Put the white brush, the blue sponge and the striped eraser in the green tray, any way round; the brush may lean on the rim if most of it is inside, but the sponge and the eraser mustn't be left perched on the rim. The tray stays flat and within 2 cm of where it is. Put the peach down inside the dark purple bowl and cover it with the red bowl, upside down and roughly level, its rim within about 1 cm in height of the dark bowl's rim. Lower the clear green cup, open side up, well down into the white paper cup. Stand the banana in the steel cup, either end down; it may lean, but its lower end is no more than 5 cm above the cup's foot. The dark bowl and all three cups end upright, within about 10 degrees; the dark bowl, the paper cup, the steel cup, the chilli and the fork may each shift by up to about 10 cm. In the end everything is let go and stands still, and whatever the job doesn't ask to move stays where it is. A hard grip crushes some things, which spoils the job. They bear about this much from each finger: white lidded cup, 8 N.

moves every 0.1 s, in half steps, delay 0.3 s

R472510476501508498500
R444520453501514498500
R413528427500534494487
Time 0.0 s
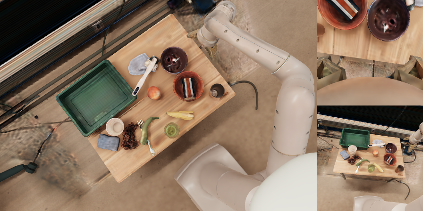C583 R547785358481597488572505431163e617705291

R399534414500556489487
R387536406500560489479
R385538405502560488486e421478507
R385540405502560488480e408484510
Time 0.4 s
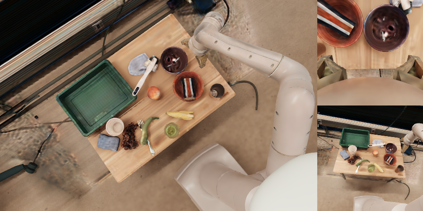C583 R534791346484598493549502413151e612703291

R383540404500558487486
R385544405500558487487
R386552403500556487494
R407556421500532494500
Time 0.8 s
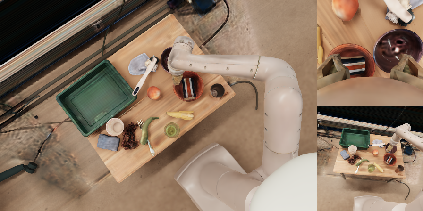C583 R513799328490600499502500400126e597701292

R430558440499510497500
R466536469
R488514487
hold
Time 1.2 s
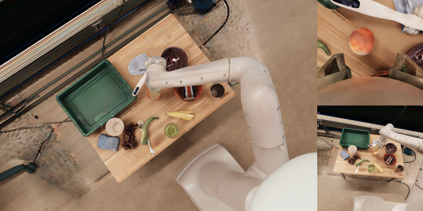C583 R496809314496600502474501404121e581703295

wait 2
R500524500
R498548499
R501566496
R502570494
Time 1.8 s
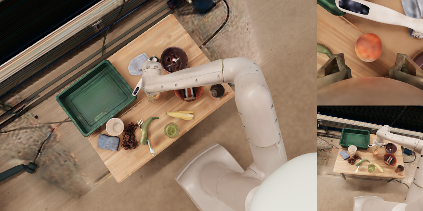C583 R494812313496600502474500403121e577706296

R503558497
R501546496
R501524496501502498460
R501510496500502500460
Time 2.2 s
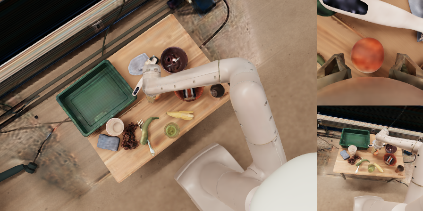C583 R495824312496600502474500403121e575711298

R499500497500500500460
R500500500500500500460
R500500500500500500460
R500500500500500500460
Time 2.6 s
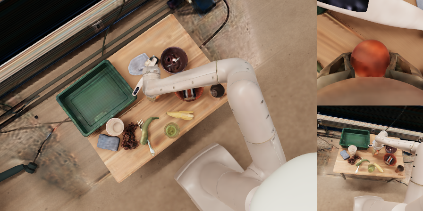C583 R495827312496600502473501404087e574713299

R500500500500500500460
hold
hold
hold
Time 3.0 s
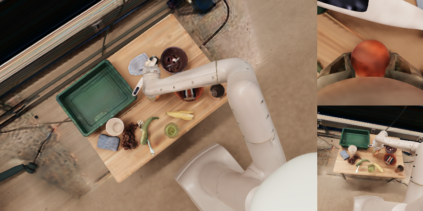C583 R495827312496600502473501404086e574712298

hold
R501472503
R503446503
R518424538
R537418570
R557420598
R565424605
R571432614
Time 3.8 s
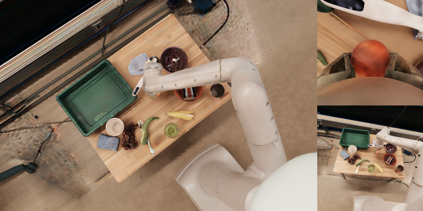C583 R498815318497600501475500403086e579708297

R572438616
R569460611
R567478606
R548520570
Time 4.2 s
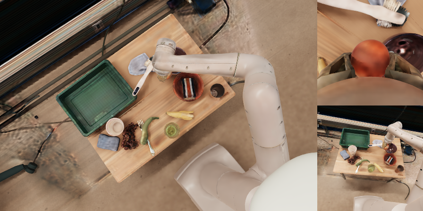C583 R511802340497600501475501403086e587705296

R527550539
R511540512
R507516505
hold
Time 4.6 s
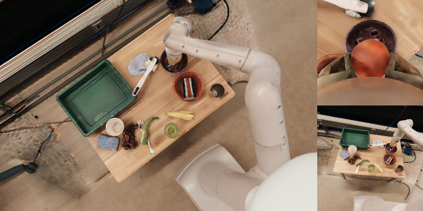C583 R520803355496600502474501404086e590708298

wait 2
R502524501
R502548501
R503568497
R503574497
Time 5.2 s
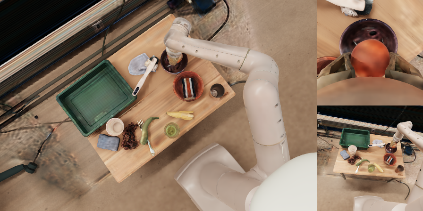C583 R521806356496600502473501404086e590711299

R503562497
R503548497
R503524499498498499514
R501510498498498499509
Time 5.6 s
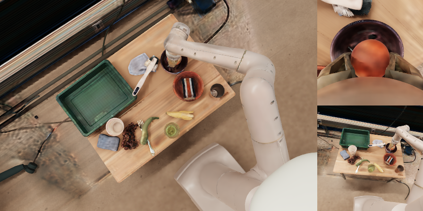C583 R521818356496600502473501404086e589716301

R501502498500500500508
hold
hold
hold
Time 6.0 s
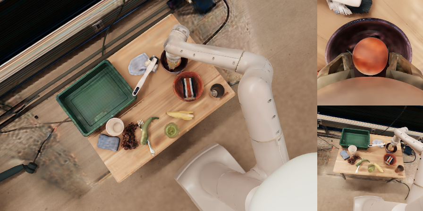C583 R521821356496600501474500403094e589718302

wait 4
R500472500
R500446500
R501430490
R503430478
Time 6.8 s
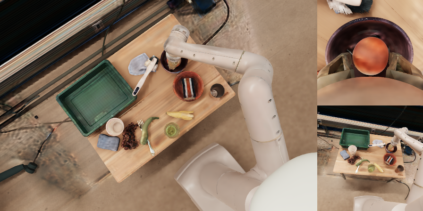C583 R521820355497600501474500403094e589716301

R515442438502498511500
R523452402504496520500
R543458388504494525492
R545462389507494528492
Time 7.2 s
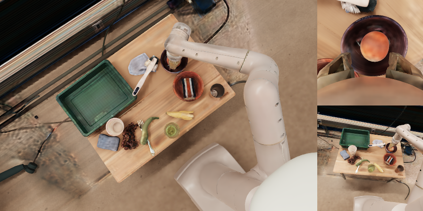C583 R521809348493600501475500403094e596709297

R548470386507494528490
R549474384507494528494
R547482383505496527491
R545486382505496527494
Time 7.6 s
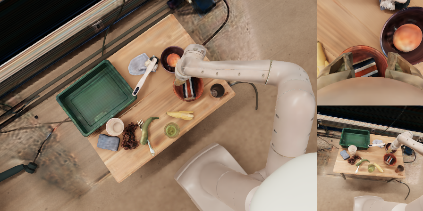C583 R526803323473596503482498402085e617697285

R539504382505494527492
R536518385505494527495
R520556412504496525500
R502586439503496522500
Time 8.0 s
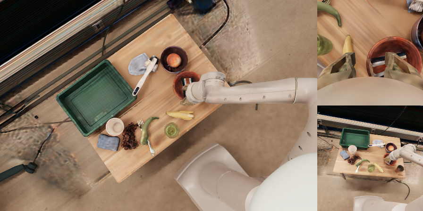C583 R532801297453588505487499401075e635692271

R488594462500496513500
R484588478496498505500
R487550489
R494520492
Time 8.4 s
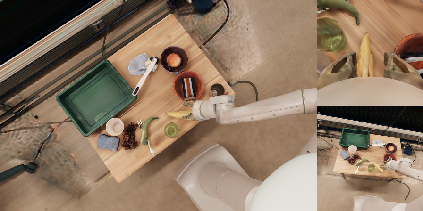C583 R534814284440580507490501400073e642697269

hold
hold
hold
R494518500
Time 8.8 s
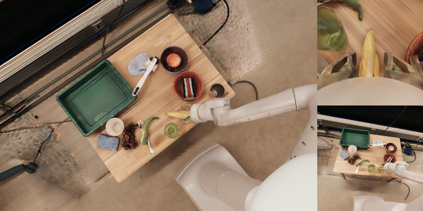C583 R532820283440580505491499400073e642706276

R488534498
R485544495
R485542495
R487536495
R491532497
R495520496500500500460
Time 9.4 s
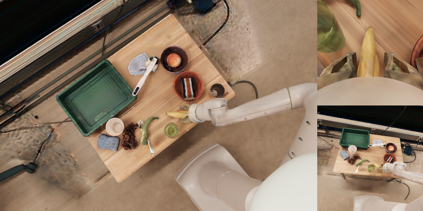C583 R530827283440580506491500400073e641713280

R499508497500500500460
R499500497500500500460
R503502499498500499460
R503502499500500500460
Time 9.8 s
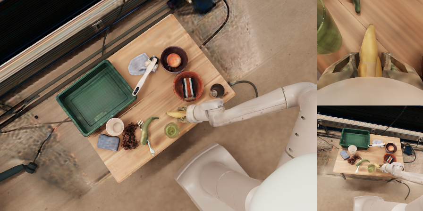C583 R529831283439579506491500400048e641718283

R502502501500500500460
R503504499500500500460
R503504499498500499460
R503502499
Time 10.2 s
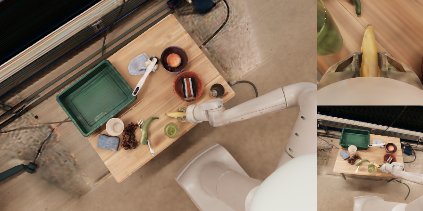C583 R528831283439579506491500400042e641718283

hold
hold
hold
hold
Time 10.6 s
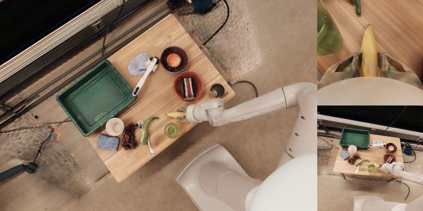C583 R528831283439579505491499400042e641718283

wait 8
R504474499
R504448501501498498490
R519424519518484485460
R535412533531470471463
R539416541538462463465
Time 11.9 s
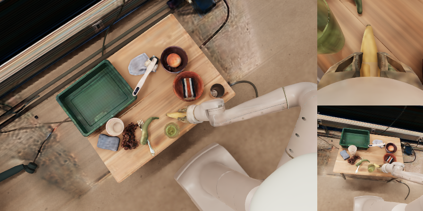C583 R530828282441580504491498400038e639711280

R532426541542458459466
R532434535542456459466
R531436532542456459490
R534440535540456459490
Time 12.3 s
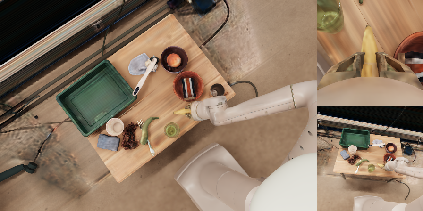C583 R539814288462592511518519404034e631690271

R533442533540456459490
R535444533540458459490
R535446533540456459490
R535448533540456459490
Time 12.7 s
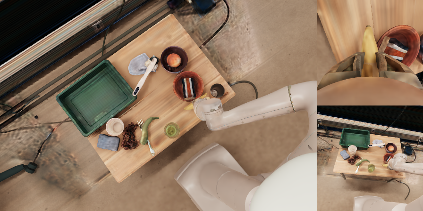C583 R548804294486595529554532422034e623677264

R536450531538456458490
R536452531538456458490
R536454531538456458490
R541458533538456458490
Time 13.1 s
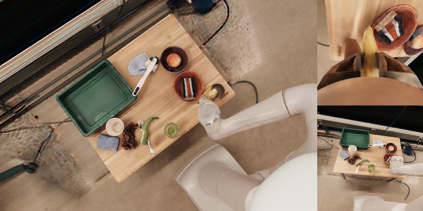C583 R558796300503585553583527452034e617671260

R544460537538456458490e493492491
R542482532524470472490e500500500
R540510525511486487490
R524512515504494495490
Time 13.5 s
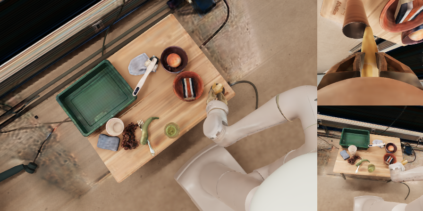C583 R569789307507564576599506485034e613668258

R504506501
R492498497
R492498497
R492498497
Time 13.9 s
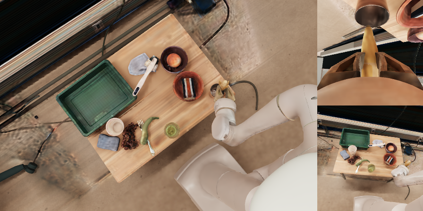C583 R575790310506560580600501492034e613669259

R492498497
R494498498
R496498499
hold
hold
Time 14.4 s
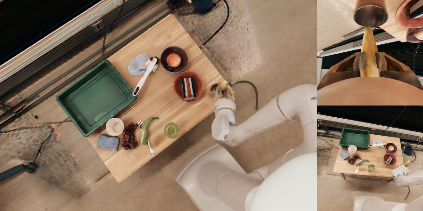C583 R574790310506560580600501492033e612670261

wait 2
R500526500
R500552500
R499578497
R499586496496500499490
R500574494
R500558494
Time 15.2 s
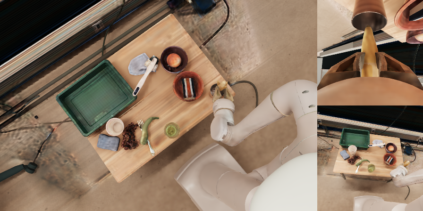C583 R574797310505559581600502492033e608675268

R499530497498500499535
R499514497498500499535
R500502500500500500530
R500502500500500500511
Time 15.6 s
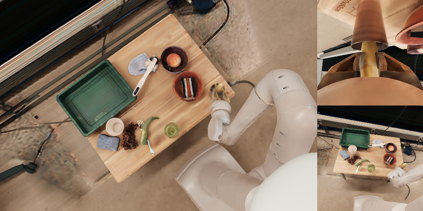C583 R574808310506560579600502491037e601684279

hold
hold
hold
hold
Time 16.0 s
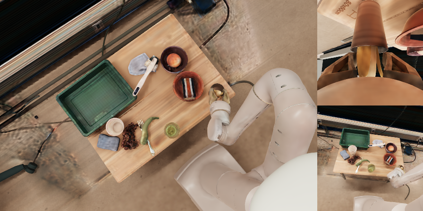C583 R574808309506561579600502491067e600685280

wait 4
R501480485
R500462470
R495438460
R495426454
R467442448492488497500
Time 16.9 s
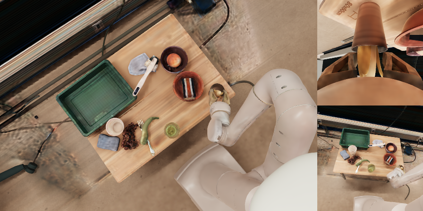C583 R573805306506561579600501491067e602682276

R443464444482478492500e519442422
R421484441471466486516e519444422
R407492438464456483516
R409498439459456484522
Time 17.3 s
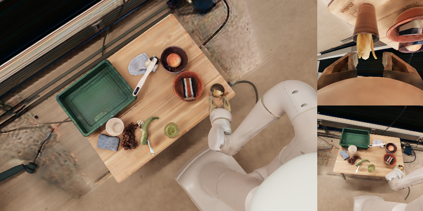C583 R568796295503567574600497499067e609672263

R412500442459456484514
R411506439460456482521
R409510439460454482514
R406518435457454483521
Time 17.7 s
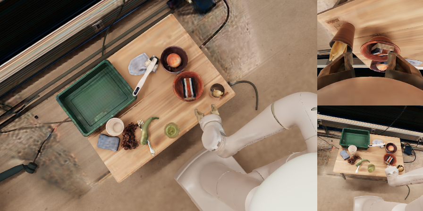C583 R550797281493587549593488535094e611665254

R409524434455456482514
R407530432456456480510
R408534430456456480500
R426542440470472488500
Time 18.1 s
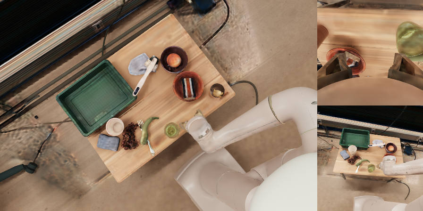C583 R533799269495598519574491567120e605668260

R444546455485490495500
R473528474495494496500
R489510488
hold
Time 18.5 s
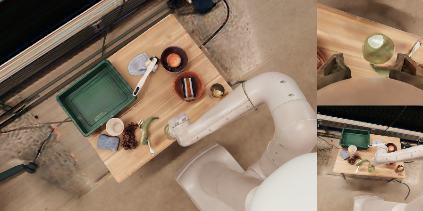C583 R519806259502600498559500581123e592675272

hold
hold
R500522500
R500546500
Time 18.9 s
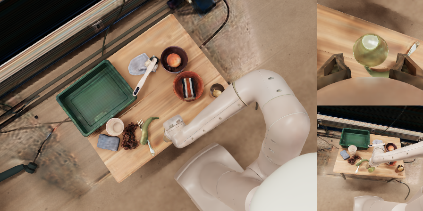C583 R518807257503600497557500582123e586678276

R503552497
R502546494
R501526496500500500460
R504510495500500500460
R501502498500500500460
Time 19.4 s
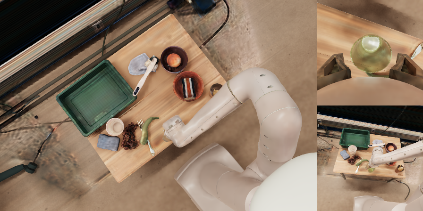C583 R517815258503600498558500582123e583681279

R501500498500500500460
R501500498500500500460
R501500498500500500460
hold
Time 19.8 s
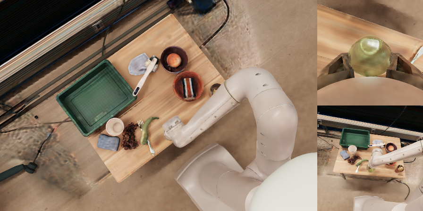C583 R517816257503600498558500581095e582682279

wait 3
R498470499
R496440501
R452416509
R415410513
R383418508
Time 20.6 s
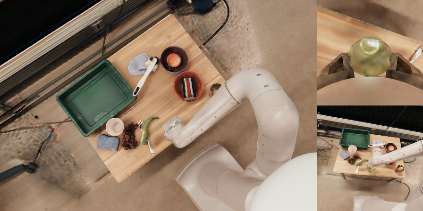C583 R517811256504600497557500582095e582681278

R372430504
R364444501
R361450498
R359456497
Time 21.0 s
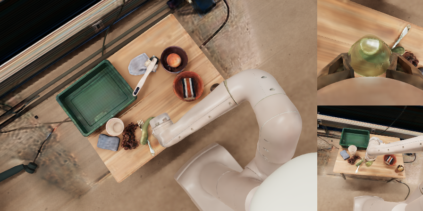C583 R498795259503600498559500581095e577679276

R359460497
R359470497
R357478497
R386506494
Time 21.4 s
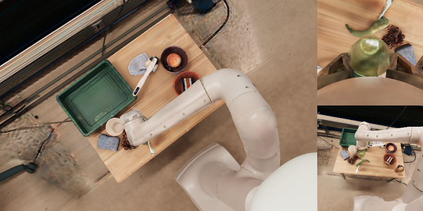C583 R471785261503600498559500581095e559684277

R416528492
R461526495
R486510497
hold
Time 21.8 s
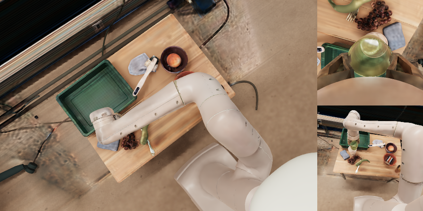C583 R448784261502600498558500581095e542690276

hold
hold
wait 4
R502522501
R502544501
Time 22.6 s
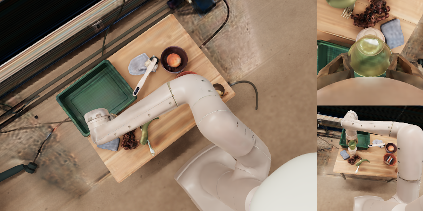C583 R446785261503600498558500581095e537692276

R504564499
R504570499
R504560499
R504548499
R502538501
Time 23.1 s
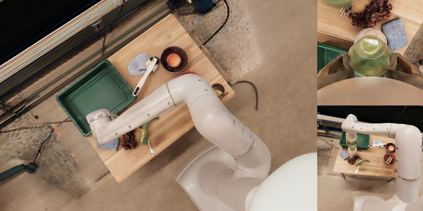C583 R446795261502600498558500582095e536695277

R502536501
R502522501498500499517
R504510501498500499517
R502502501500500500515
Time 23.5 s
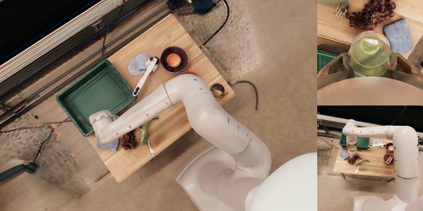C583 R446803261502600498558500582095e534699278

hold
hold
hold
hold
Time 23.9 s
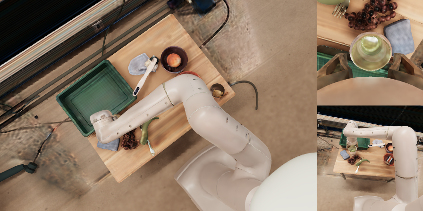C583 R446804261503600497558500582111e533700278

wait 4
R493474495
R487450489
R449434463498486495500
R420432438495474490500
R404452418493470489500
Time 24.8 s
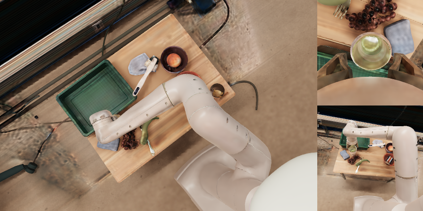C583 R446800261503600498558500581111e530700276

R405472414494470487500
R437526431496472488500e408526436
R468572446495474490500e430528452
R502610471496470486500
